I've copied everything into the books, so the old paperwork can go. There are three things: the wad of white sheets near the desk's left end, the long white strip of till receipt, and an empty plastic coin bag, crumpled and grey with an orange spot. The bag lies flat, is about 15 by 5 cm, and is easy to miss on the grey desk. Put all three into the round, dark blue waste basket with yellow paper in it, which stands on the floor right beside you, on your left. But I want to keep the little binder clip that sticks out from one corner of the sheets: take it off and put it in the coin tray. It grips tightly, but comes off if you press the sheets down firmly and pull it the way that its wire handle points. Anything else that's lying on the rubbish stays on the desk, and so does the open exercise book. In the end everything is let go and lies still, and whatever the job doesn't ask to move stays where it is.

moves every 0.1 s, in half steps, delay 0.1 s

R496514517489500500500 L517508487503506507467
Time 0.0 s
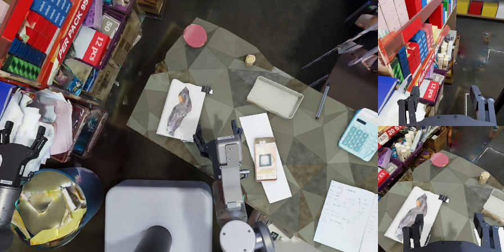C587 R509667254490557581599500512072e531660130 L396667257515525596599502484073e382659113

R490528536480500497500 L535516474506510515467
R485532552475500496500 L551528464505514519479
R482536556473500497500 L554528461506516521495
R494544558467500493500e575442621 L554530461506518521500
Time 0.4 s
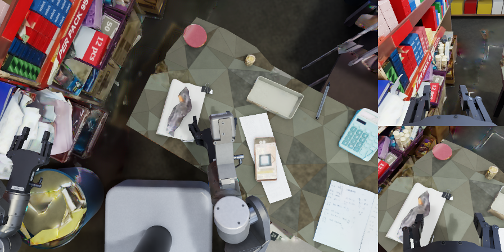C587 R506673261490568573599501512072e532659143 L403669252519522596596514477041e379657109

R492544559467500493500e550440622 L554532461506518521500
R494540560471500492500 L553532459506516521500
R490538559472500493500 L555532458506516521500
R484540555475506496500 L556530460508516521500
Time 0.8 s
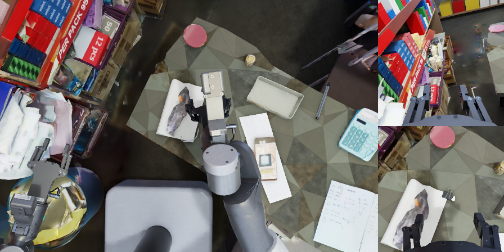C587 R504682272493583555599501512072e540648166 L414674245527520594589531468041e375654105

R487540552477510496500 L556530460508518521500
R476546545480516499500e454466571 L555532458506518521500
R480542544487522499500 L551530460506516521500
R486528525491514499500 L533518475502510512500
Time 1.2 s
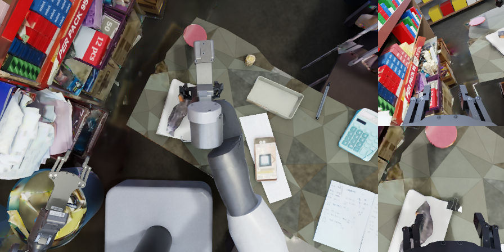C587 R500691282499590543600501502072e532641181 L424679237535519592579547460041e371652103

R486524520496514500474 L528516479502508510500
R488526524497520499474e478478527 L530516478505508513500
R481528518497518499483e481476529 L531518475504510511500
R495518515499514496500 L523514481503508507500
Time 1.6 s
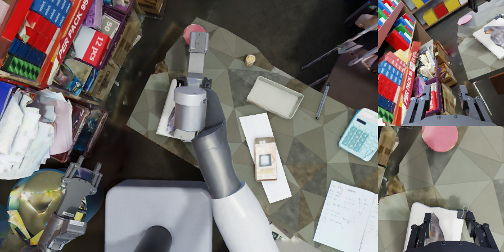C587 R496696287503592539599501490048e525638187 L431682233539520590571555457041e370651102

R493514509497512499500 L516512486500506506500
R493512509498510501500 L517510487500504506500
R493510509500508500500 L515510488502504506500
R495510508500508500500 L513510489502504506500
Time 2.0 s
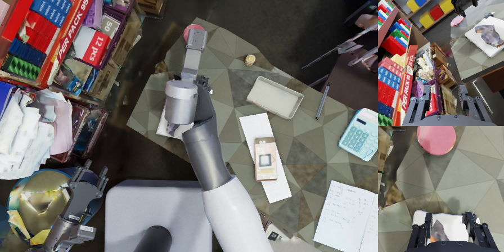C587 R495699289507592538598500482047e521636190 L434684231541520589567559456041e369651102

R494510507500508500500 L513508489500504506500
R496510506500508500500 L513508489500504504500
R494508507500508500500 L511506489501504504500
R497504503e498490507 L506506493
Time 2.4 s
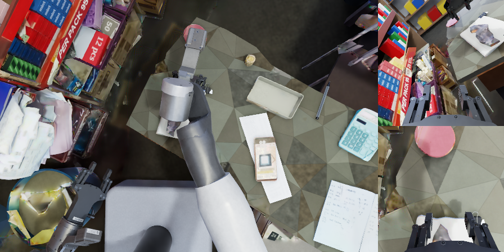C587 R494701291509592538597500476047e518636191 L436685229543521588564562455041e369651103

Re506492504 L503504497
R507500502
hold
hold
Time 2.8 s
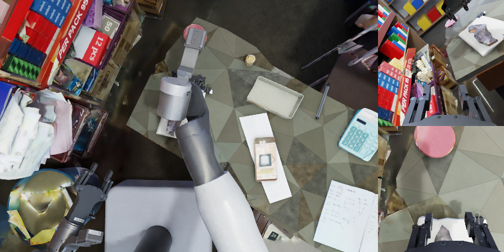C587 R493702291510592537597500475047e518635192 L437685229543521588563563454041e369651103

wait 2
R499514503502500499500
R500528504
R501538502502500499500
R502538499
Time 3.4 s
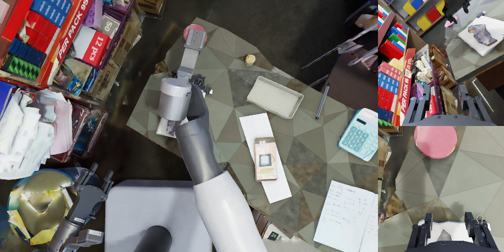C587 R493705292510592539597501475047e517635192 L437685228543521588563563454041e369651103

R501538497
R500540496
R495524474 L514514497508504510500
R491508454 L527526492516510520500
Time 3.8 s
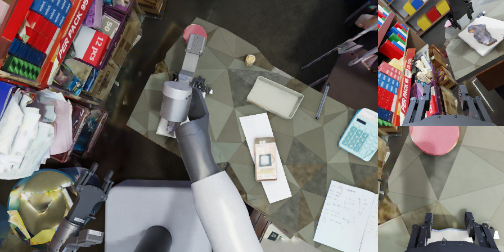C587 R493712291510591539597500475047e516636191 L437686228543520588562564455041e369651103

R484502444 L537536490517512523500
R482500440 L540536494520514525500
R480502439 L542538493521514527500
R481502439 L540538494522514526500
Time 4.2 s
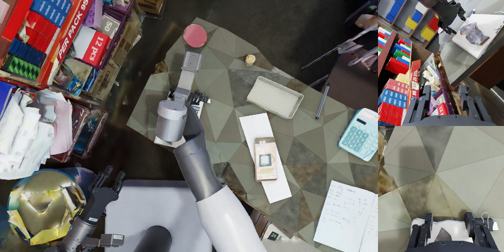C587 R491712280511591539597500474047e521643184 L445693226548516586544580460041e369653107

R482502440 L542538493522514526500
R484500444 L542538493521514527500
R496478467 L541538495521512527500
R511458489498500501500 L539538496522512526500
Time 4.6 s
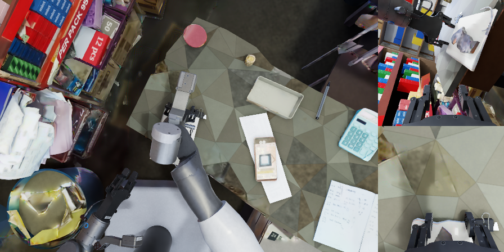C587 R487712269510592539597500475047e525649176 L453701224554512583523593471041e370656113

R512466504 L523522500512508515500
R520484497496500501481 L519518499509506514500
R530496484492500501481 L523518498514508516500
R537496484492500501488 L525522497512508515500
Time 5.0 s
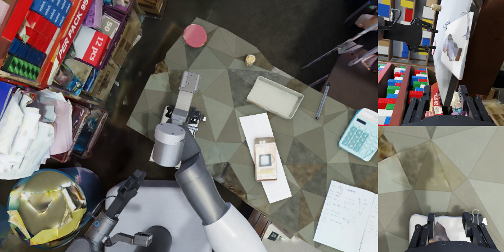C587 R491707267509593536597500475035e527648175 L459706222558511581508598481041e372658117

R521498488 L516512503508504510500
R519498493 L512508504507502506500
R515500490496500501500e525486504 L511508502507502506500
R516500492e528482507 L509508501507502506500
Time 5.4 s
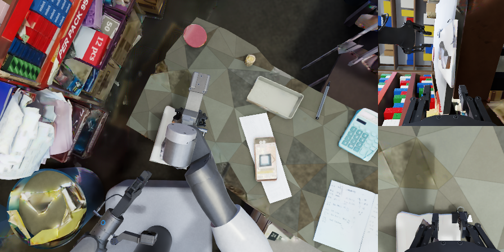C587 R495707265508594533597500475028e530648174 L462709222560511579500599486041e373660120

R518496497497500499500 L510506503507502506500
R512498493 L510506503505502507500
R514498493497500499500 L510504503505502507500
R512498493e524482506 L508504504504502505500
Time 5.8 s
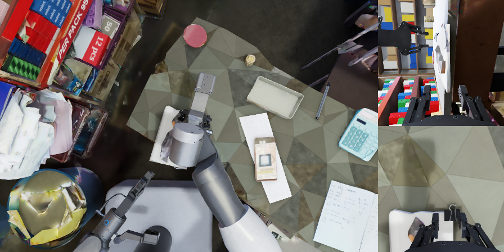C587 R498706264508595531597500474028e535646175 L464711221562511578495599490041e374660122

R506498498e520484508 L506502504
R507498502 L501498504
L501496504
L500496504
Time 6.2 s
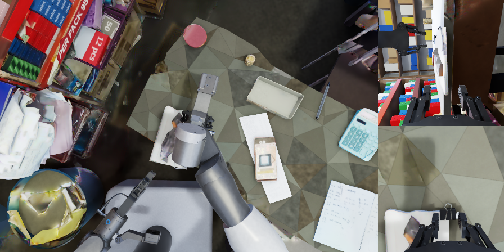C587 R499706263508595530597500474028e537644175 L465712221562511578493599491041e375661122

L500496504
L500496504
L500496504
L501498502
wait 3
R504514516498498501500 L514502516500500500491
R509528531498496501500 L529506532500502500491
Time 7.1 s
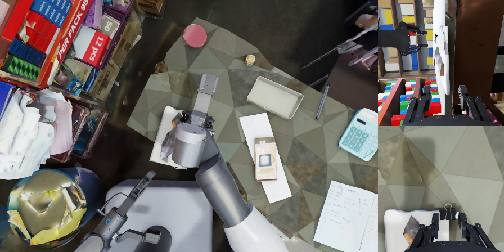C587 R499707263508595530597500475028e537644176 L465712222562511578494599491039e376661123

R508532522 L537504542502502499494
R503530507 L537506542
R498518501500500500472e507492506 L538506539
R500506500500500500472e511488507 L538506539
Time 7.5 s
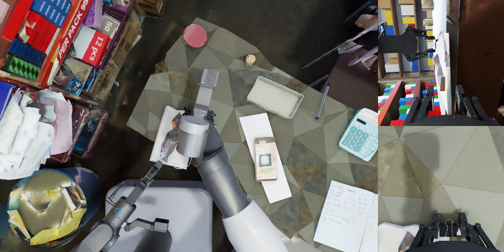C587 R500713267507595530597500476022e535643178 L472713230562510578494599492032e382663130

R505498502500500500484 L524504523500502500468
R501498504500500500492 L509502507500502500468
R501498504500500500492 L499504498498500501481
R501498502500500500492 L499506496498500501492
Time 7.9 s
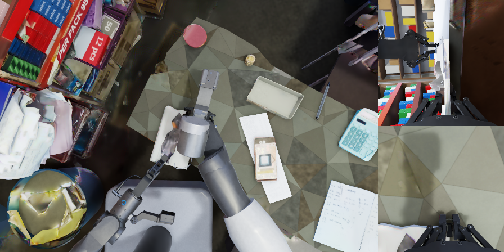C587 R500713267507595530597500476009e536642179 L476713234563510577494600492009e386664134

L499506496498500501492
L499506496498500501492
L499506496
L499506496
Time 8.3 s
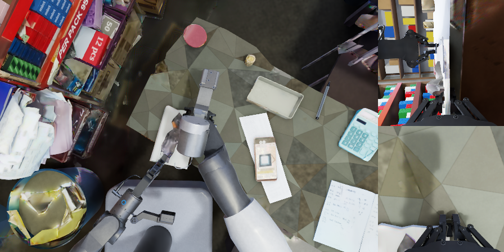C587 R500713267507595529597500477009e536641179 L476713234563510577494600492009e386664134

L499504496
L499504496
R502498512 L499504498
R506498521
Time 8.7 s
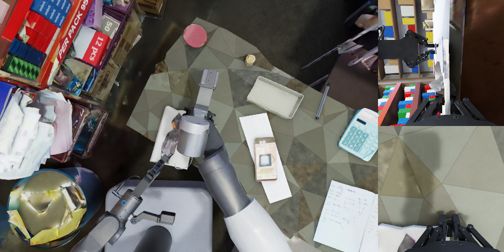C587 R500713267507595529597500477009e536641179 L476713234563510577494599492009e386664134

R510498526
R511500524
R504500518
R504496518 Le491500510
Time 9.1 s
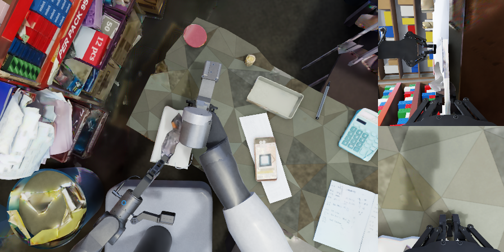C587 R502712272507595530597500476009e535640182 L476713234563510577494599492009e385664134

R502490510 Le489500511
R498486501
R497486497
R500486500
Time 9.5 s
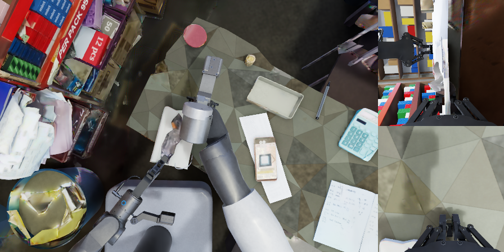C587 R502710274508595530597500476009e534638183 L476713234563510577494599492009e385664135

R500488500e515486505
R497486499e515484505
R502488499
R499496498
